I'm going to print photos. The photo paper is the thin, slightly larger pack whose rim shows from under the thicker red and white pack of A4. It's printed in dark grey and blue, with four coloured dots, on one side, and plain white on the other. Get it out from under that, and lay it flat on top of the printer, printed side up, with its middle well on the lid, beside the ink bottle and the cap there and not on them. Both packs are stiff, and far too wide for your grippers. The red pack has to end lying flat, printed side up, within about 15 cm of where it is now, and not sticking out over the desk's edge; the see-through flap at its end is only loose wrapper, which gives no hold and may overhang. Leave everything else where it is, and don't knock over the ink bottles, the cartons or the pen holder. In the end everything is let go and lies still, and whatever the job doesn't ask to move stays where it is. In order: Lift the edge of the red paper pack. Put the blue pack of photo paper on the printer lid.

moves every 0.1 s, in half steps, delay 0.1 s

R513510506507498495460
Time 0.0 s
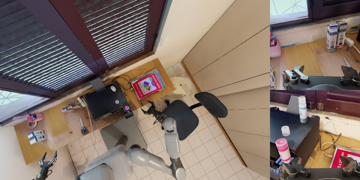C580 R521794271436557552563498578090e582760141 L320793165489558581599502512089e388763046

R525522512512494488460
R557548524525488477460e500482491
R581568534538484468462e499490493
R600586536541484462473
R603588540542482461486
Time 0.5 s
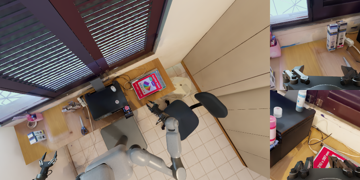C580 R533803278441555560549465580031e582760140 L320793165489558581599502512089e388763046

R601586544544482461500
R600586545546482462500
R600586545546480462500
R602586546546480462500
R596586550546482462500
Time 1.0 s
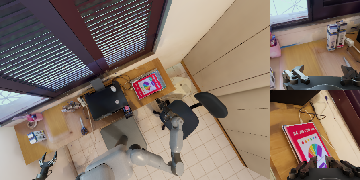C580 R559823289448547571512421561022e582769145 L320793165489558581599502512089e388763046

R591588554547482463500
R564584547533486474500e561420615
R548596537525482472500e545450621
R533608532512486479500e524488617
R520596537503492490500e508510605
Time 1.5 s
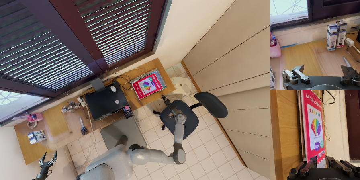C580 R577844301450535579485406532022e586771164 L320793165489558581599502512089e388763046

R505566536
R500544531
R498522517e501498534
R497508505e504488520
R498504499
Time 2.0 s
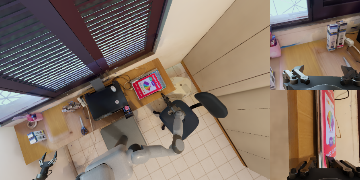C580 R577854307449536578483407532022e587773178 L320793165489558581599502512089e388763046

hold
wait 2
R497510505
R494518513
R490520520e500496536
R488518525e501492543
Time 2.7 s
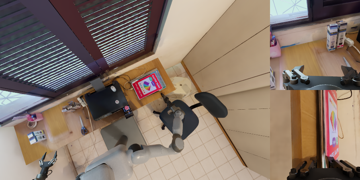C580 R576857308449536578484407532022e586773181 L320793165489558581599502512089e388763046

R483514525
R482502531
R483498534
R483498534e498488535
R485498530e499484538
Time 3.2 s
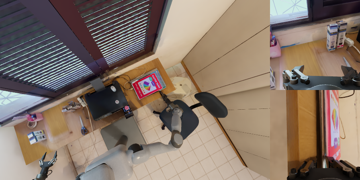C580 R573859315449536578483407532022e586773188 L320793165489558581599502512089e388763046

R483500525
R490498515
R496496507
hold
hold
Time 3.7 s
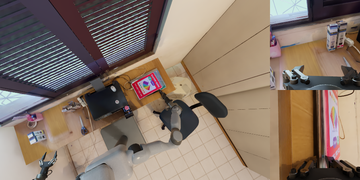C580 R571859318449536578483407532022e586772193 L320793165489558581599502512089e388763046

R497498505500500500495
R496500507500500500495
R497496505500500500480
R499496502500500500482e504480515
R500482500500500500488e510460516
R498468499498498499488
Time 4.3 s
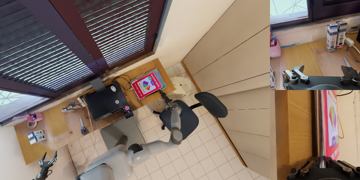C580 R571857319449536578484407533013e586768194 L320793165489558581599502512089e388763046

R500450500500498500488
R499438502
R499440497501500498490
R501446494499500497492e511440492
R502452492500498500493e509452491
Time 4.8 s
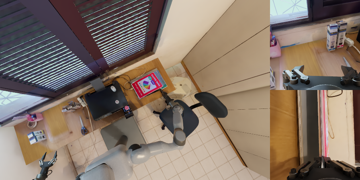C580 R571844319449536578484407532007e589757194 L320793165489558581599502512089e388763046

R501460494498498499495
R500478496
R502490496
R502498496
hold
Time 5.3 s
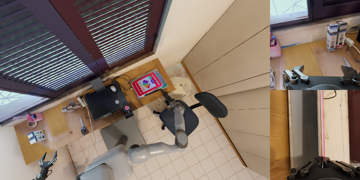C580 R571839318449537577483407533005e590751192 L320793165489558581599502512089e388763046

hold
hold
hold
R509504482502500501497
R515508465504500502497
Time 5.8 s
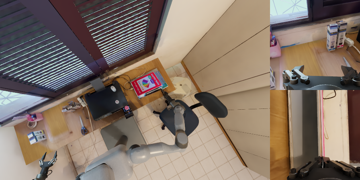C580 R571838318448536578483407532005e591751191 L320793165489558581599502512089e388763046

R531516433507500504497
R541520413509500504497
R548522403509504504497e504502464
R548522403509504504497e503500472
R543522401506500505497
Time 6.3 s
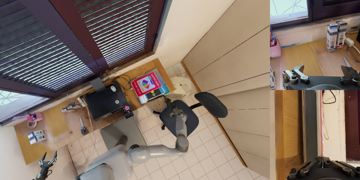C580 R580842297447528580486404524005e591754182 L320793165489558581599502512089e388763046

R544522401507500504497
R544520403509502504497
R544522401509502504497e495528469
R542508407507502504497e496516471
R539496412505502503497
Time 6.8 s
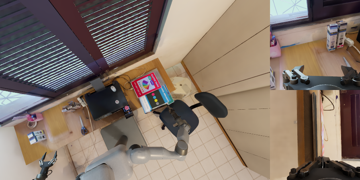C580 R589846275446521582490402518005e591758174 L320793165489558581599502512089e388763046

R525474445
R512462475
R501466498
R497484501
R498492504
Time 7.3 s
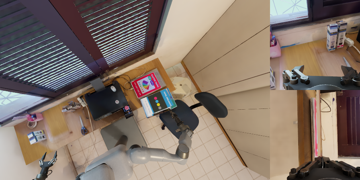C580 R593842264447520582490402517005e591754170 L320793165489558581599502512089e388763046

R497492505
R497492505
R497492505
R497494505
R498496504
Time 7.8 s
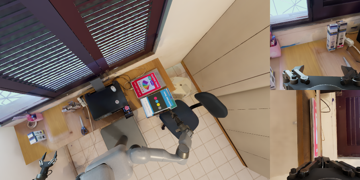C580 R593841264447519582491402516005e591754170 L320793165489558581599502512089e388763046

hold
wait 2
R492486503502500501497
R485470504504500502497
R463438506507498504497
R447410507511496505497
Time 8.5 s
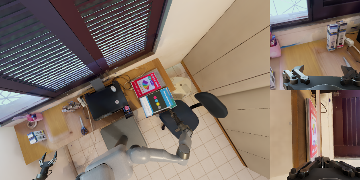C580 R590836266446516583492401513005e591750169 L320793165489558581599502512089e388763046

R436392508512496508497e496432458
R435388506512496508497e491436446
R432384498514496507497
R427388490514496507497
R414406471512492508497
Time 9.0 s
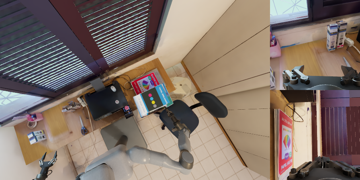C580 R571806268442501581499400500005e589734158 L320793165489558581599502512089e388763046

R407418454510488507497
R398444440507488504497e476472432
R391462437505490503497e473482429
R387478435503494504497
R384488433503496504497
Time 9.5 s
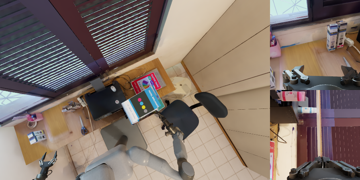C580 R544792255434493575502400493005e584726145 L320793165489558581599502512089e388763046

R383496431501496503497
R382496432499496502497e471500441
R381496434498496504497e470504443
R384492436502496505497
R382494437
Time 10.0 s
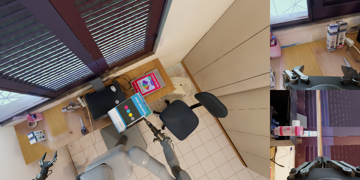C580 R514792238431492572503400492005e579725133 L320793165489558581599502512089e388763046

R380496436501496503497
R375498447500496504497
R373504459500496504497
R368510482
R368518501498498504497
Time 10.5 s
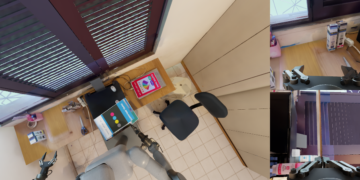C580 R486794227429492570503400492005e576733128 L320793165489558581599502512089e388763046

R368520519498498504497
R369520531498500504497
R374522542498500504497
R377520550500500504497
R393530567498506499497
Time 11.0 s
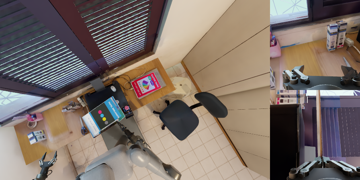C580 R455804234428496570501400496005e573766128 L320793165489558581599502512089e388763046

R408536582495510497497e403658503
R444534559496508500497e416606494
R473534536
R489536513
R492526503
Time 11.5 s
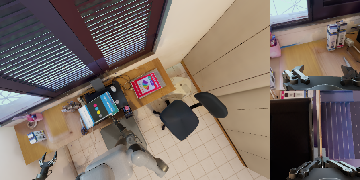C580 R440814247432500573499400499005e558794130 L320793165489558581599502512089e388763046

R494510499e484506488
R495504497e487502487
hold
hold
hold
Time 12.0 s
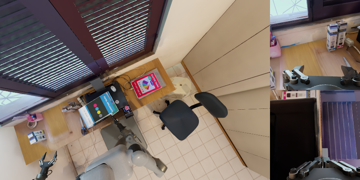C580 R439817247432500573499400500005e556796129 L320793165489558581599502512089e388763046

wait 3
R500502500
R500504500
R498502499498500499514
R498500499498500499510
R500502500500500500507
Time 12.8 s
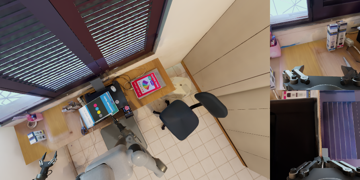C580 R439816247432500573500400499013e556796129 L320793165489558581599502512089e388763046

R500510500
R500510500
R500508500
R513508487
R527508473
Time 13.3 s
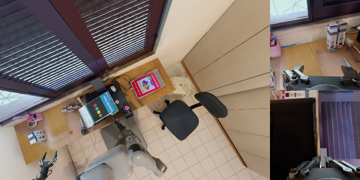C580 R440816246432499573500400499013e557793128 L320793165489558581599502512089e388763046

R551508452
R568498440
R560502447499500497523e529414465
R542502461499500497523e516436472
R522496482500500500516
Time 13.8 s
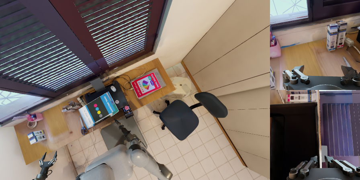C580 R452818235432501573499400500032e563779122 L320793165489558581599502512089e388763046

R507496495
R502492501
R499492502
R499492502
R499492502
R499492502
R502496501
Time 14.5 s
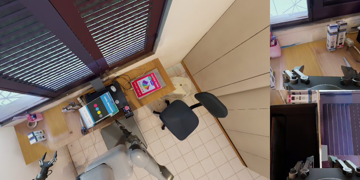C580 R453818234432501573499400500036e564776121 L320793165489558581599502512089e388763046

hold
hold
hold
hold
hold
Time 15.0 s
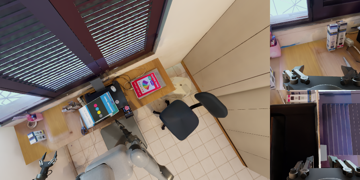C580 R453817234432500573499400500036e564776121 L320793165489558581599502512089e388763046

hold
hold
hold
hold
hold
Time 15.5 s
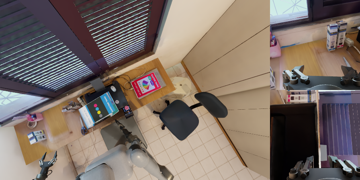C580 R453817234432500573499400500036e564776121 L320793165489558581599502512089e388763046

hold
hold
hold
hold
hold
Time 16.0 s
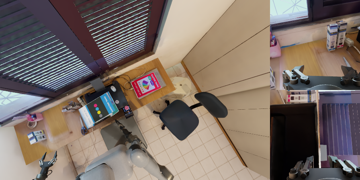C580 R453817234432500573499400500036e564776121 L320793165489558581599502512089e388763046

done
